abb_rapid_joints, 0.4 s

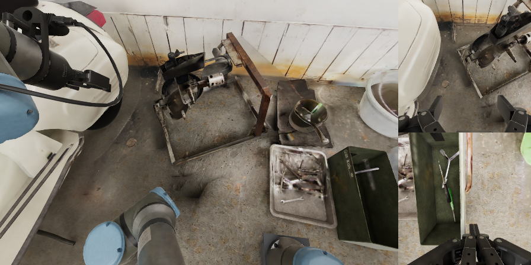R joints -143 -100 -107 -64 89 -46, 206 -774 325, 0 0 -100, -11 -99 0, 1. L joints -46 -53 -110 -85 72 41, 372 340 617, 49 2 -87, 0 -100 -2, 88. Camera 73 0 939, 49 10 -87, 11 -99 -5
T_ROB_R: MoveAbsJ [-142.7,-100.1,-107.5,-64.0,89.5,-46.3], vmax, fine, tool0;
T_ROB_R: g_MoveTo 0.7;
T_ROB_L: MoveAbsJ [-45.5,-53.2,-109.7,-85.3,72.1,40.7], vmax, fine, tool0;
T_ROB_L: g_MoveTo 87.6;

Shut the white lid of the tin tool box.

T_ROB_R: MoveAbsJ [-140.5,-96.9,-111.3,-63.3,89.6,-44.1], vmax, fine, tool0;
T_ROB_R: g_MoveTo 0.3;
